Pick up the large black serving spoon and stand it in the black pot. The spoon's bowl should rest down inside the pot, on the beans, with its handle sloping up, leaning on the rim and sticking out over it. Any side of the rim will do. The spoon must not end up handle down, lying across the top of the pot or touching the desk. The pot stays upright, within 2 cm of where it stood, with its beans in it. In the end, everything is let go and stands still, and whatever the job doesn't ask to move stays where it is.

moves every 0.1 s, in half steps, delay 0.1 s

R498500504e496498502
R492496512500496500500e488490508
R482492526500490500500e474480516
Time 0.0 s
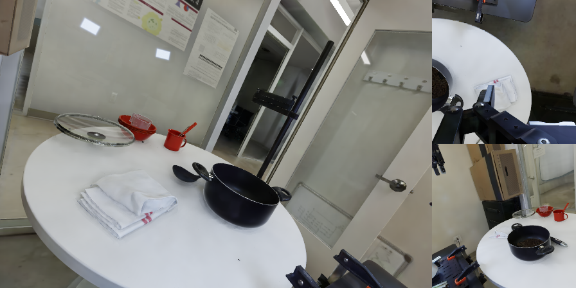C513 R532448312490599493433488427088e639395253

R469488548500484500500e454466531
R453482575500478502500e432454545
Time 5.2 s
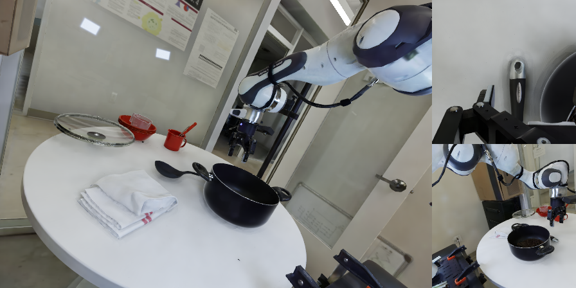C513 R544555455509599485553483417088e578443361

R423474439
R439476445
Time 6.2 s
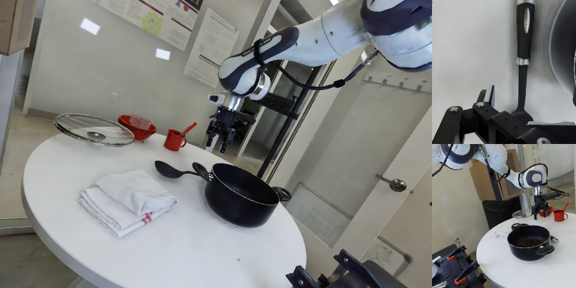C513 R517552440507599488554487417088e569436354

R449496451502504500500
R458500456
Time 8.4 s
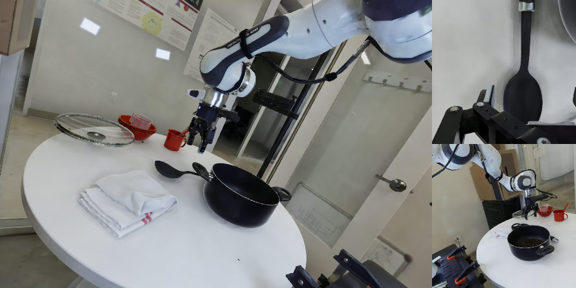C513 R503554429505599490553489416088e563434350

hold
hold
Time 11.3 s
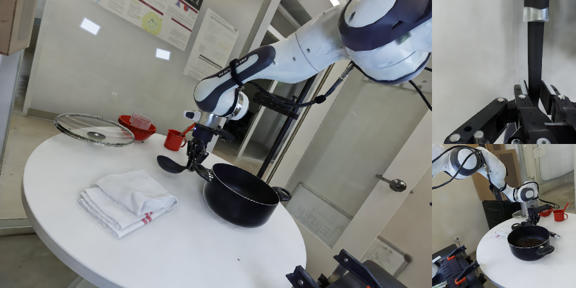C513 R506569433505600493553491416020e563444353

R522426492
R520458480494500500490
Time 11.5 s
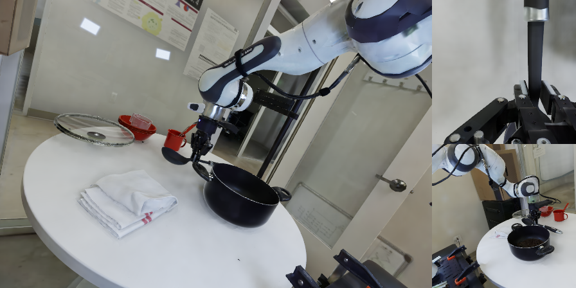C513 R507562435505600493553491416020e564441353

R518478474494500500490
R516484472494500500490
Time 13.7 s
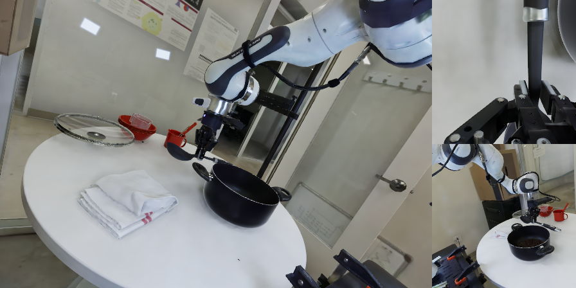C513 R509559432505599490553489416020e565436352

hold
hold
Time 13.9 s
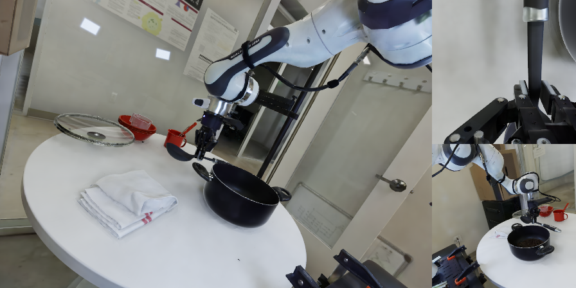C513 R509560432505599490553489416020e565437352

hold
hold
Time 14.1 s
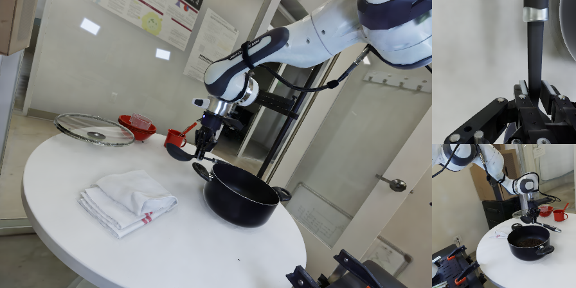C513 R509560432505599490553489416020e565437352

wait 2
R514464498500494500490
R526430498500488500490
R556404495500478498490
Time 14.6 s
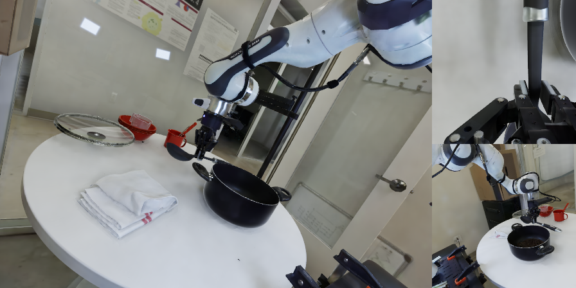C513 R509558433505599491555489417020e566435352

R584388491500472498490
R602402483500470496490
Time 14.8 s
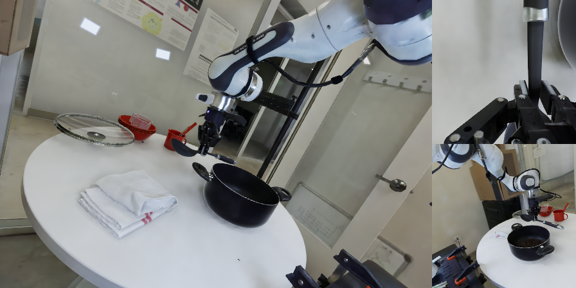C513 R514549435505599491562490422020e569429351

R612420475502470494490
R606442471504472492490
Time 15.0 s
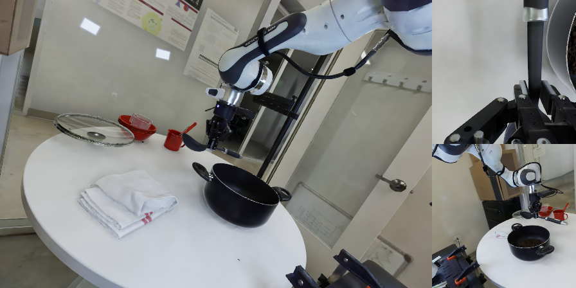C513 R520544436506599491566490425020e571425350

R606460467510474488490
R604470469518474484490
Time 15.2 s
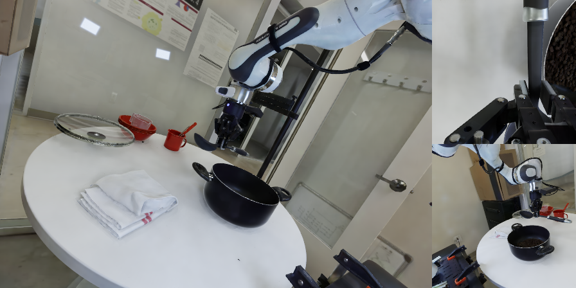C513 R527541435508599492570488429020e574420348

R598478471522476482490
R602484471526480480490
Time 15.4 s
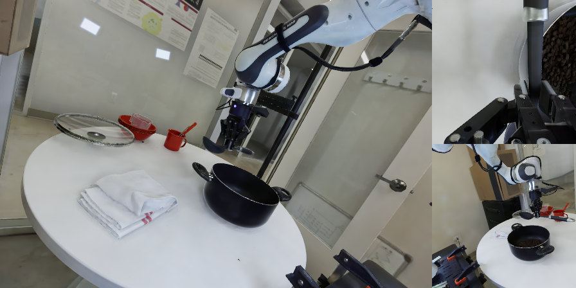C513 R534541434513599496573488433020e576416346

R606490469530484478490
R600492469530488478490
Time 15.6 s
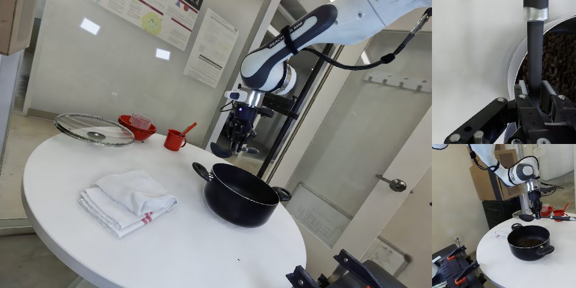C513 R541541434518598502576488436020e577413344

R594504459532494478490
R587514453534498480490
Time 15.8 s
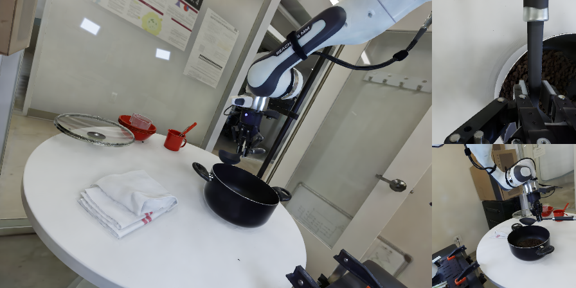C513 R550542433526596511577487437020e577409341

R577518453532500482490
R559534445530500484490
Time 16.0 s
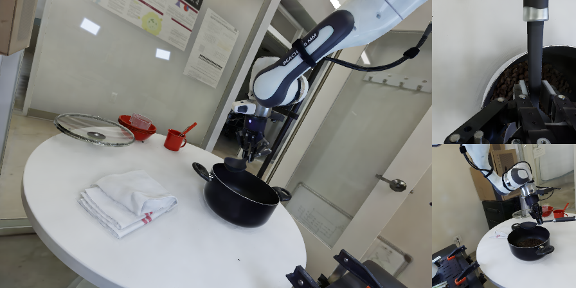C513 R555544431530594517576487437020e575408339

R543546440530500486490
R529548442528500488490
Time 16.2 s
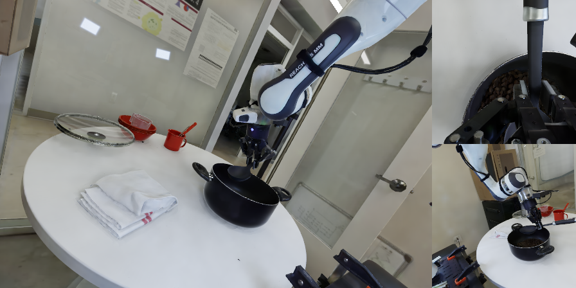C513 R559549427536590524575487436020e572408337

R511552446522500492490
R498550456516500496490
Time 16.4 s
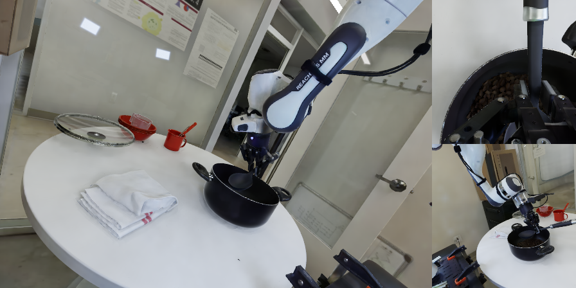C513 R561552424539588527575487435020e569409336

R492544468512498500490
R494534478510498502490
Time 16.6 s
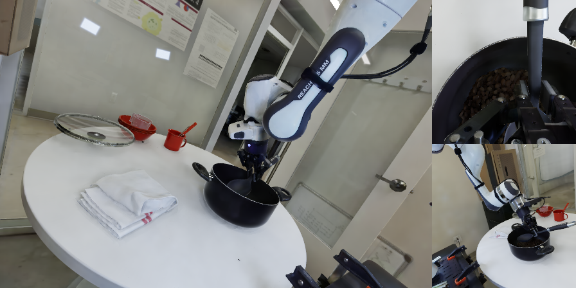C513 R560555421540587529575487435020e566411335

R496528482508498502490
R496522484506500504490
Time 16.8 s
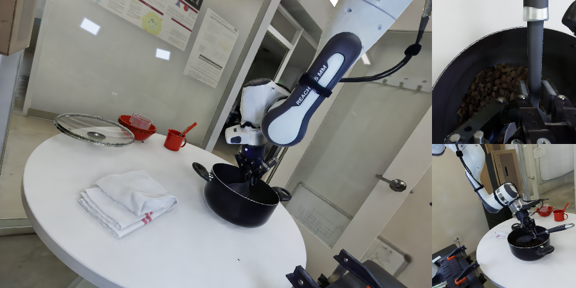C513 R559558420541586530575487435020e564412335

R494518486506500504490
R494516486506498504490
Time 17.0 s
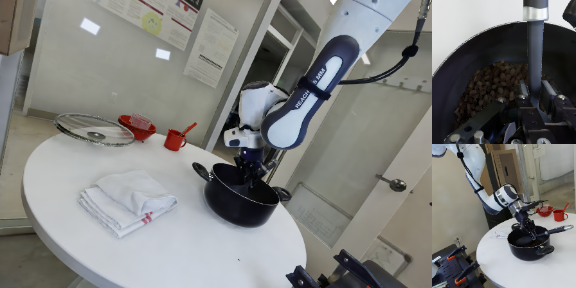C513 R559559419541586530574487434020e563413335

R494512490506498504490
R494512490504498504490
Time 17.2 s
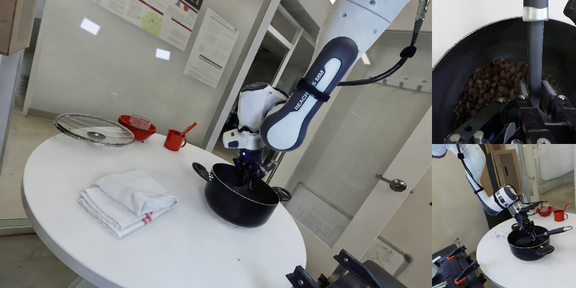C513 R559561419541586530574488434020e562414335

R494514490504498504490
R492512490504498504490
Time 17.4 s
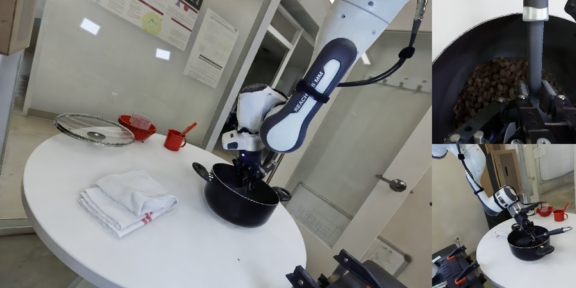C513 R559561418541586530575487435020e562414335

R492510492504498504490
R492506494506498504490
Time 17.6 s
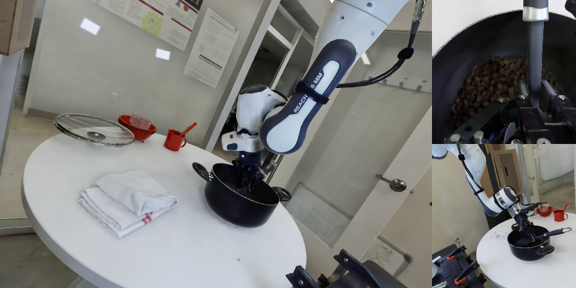C513 R559562418541586530575487435020e562415335

R494504496506498504490
R494502498506498504490
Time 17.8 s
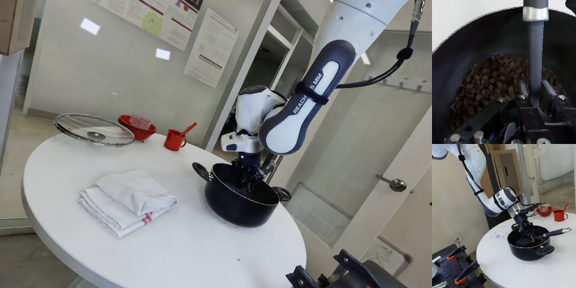C513 R559562418541586530575487435020e561415335

R496500498504498504490
R496500498504498504490
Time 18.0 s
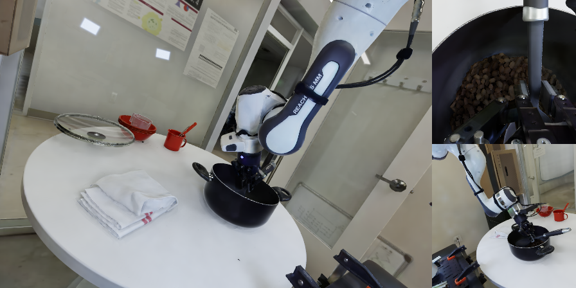C513 R558562418541586531575488435020e561415335

hold
R500500494
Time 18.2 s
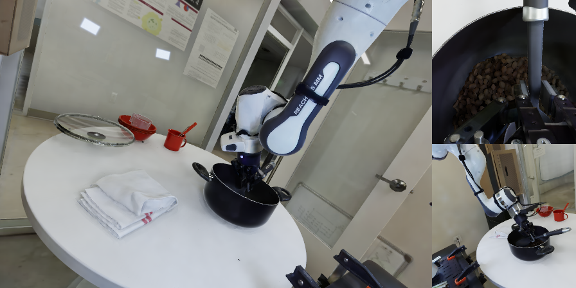C513 R558562418540586532575489435020e561415335

R502500492
R502500494
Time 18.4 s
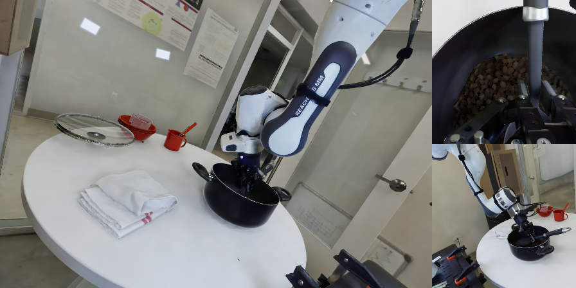C513 R558563418540586532575490435020e561415335

hold
hold
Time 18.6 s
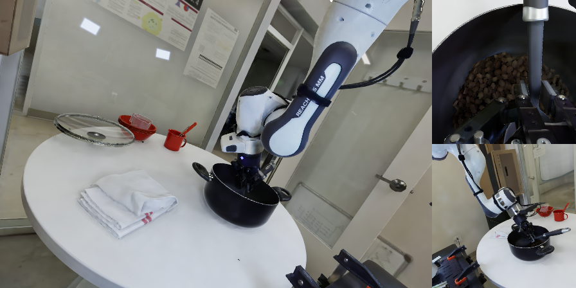C513 R558563418540586532575490435020e561415335

hold
hold
R500496500500500502540
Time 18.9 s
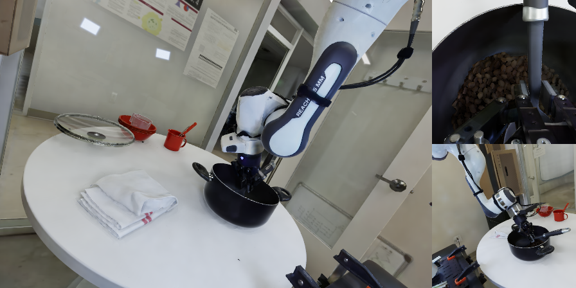C513 R558563418540586532575490435020e561415335

R500496500500500502540
R500496500500500500540
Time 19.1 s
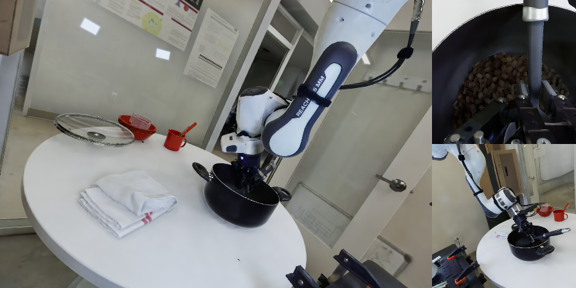C513 R558563418539586532575490435028e561415335

R500496498500500500540
R498496496500500500540
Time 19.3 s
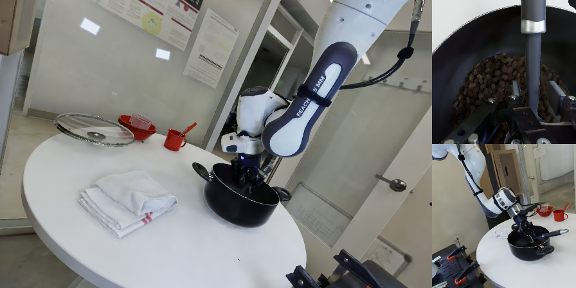C513 R558563418539586533575490435045e561415335

R498496496500500500540
R492472490500502500534
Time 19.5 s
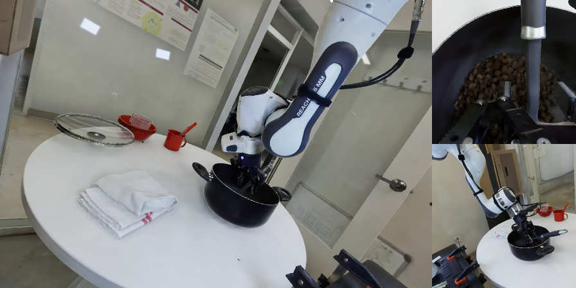C513 R558562418539586533575490435066e561414334

R486448484500502500526
R480416480500502500517
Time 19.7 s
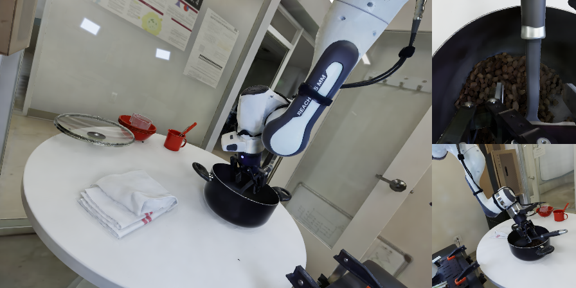C513 R557561418538586533576491435079e562413333

R480392474498502498509
R484376472
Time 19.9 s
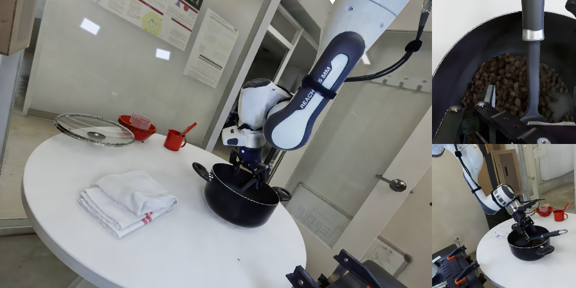C513 R554552417538586534575493435088e564407330

R488370470
R496370472494500498500
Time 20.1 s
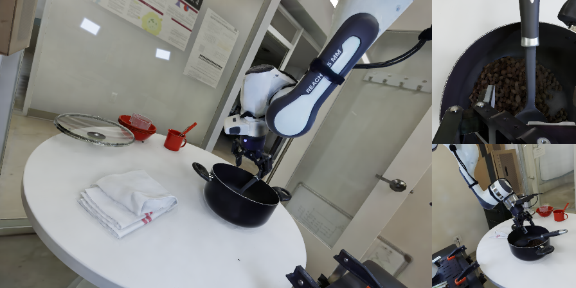C513 R553544417538585535575493435088e567403327

R500372472494500498500
R504412474492502498500
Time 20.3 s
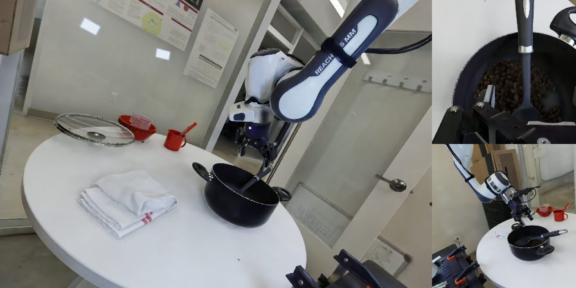C513 R553533416538585536576493435088e573397322

R504450476492502498500
R504484480492502498500
